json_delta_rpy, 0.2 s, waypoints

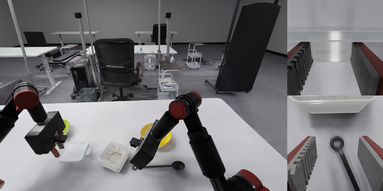R 431 30 75, 17 40 -90, 92 -40 0, 36. L 484 363 45, 0 -6 -100, -100 -4 1, 32. Base. Camera 100 2 541, 86 0 -50, 0 -100 0

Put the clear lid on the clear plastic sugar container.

{"right": {"position": {"x": -0.4, "y": 0.5, "z": 0.1}, "rotation": {"roll": -0.1, "pitch": 0.1, "yaw": -0.4}, "grip": 0.52}, "left": {"position": {"x": 1.0, "y": -8.1, "z": 34.0}, "rotation": {"roll": -0.1, "pitch": -0.2, "yaw": 0.0}, "grip": 0.00}}
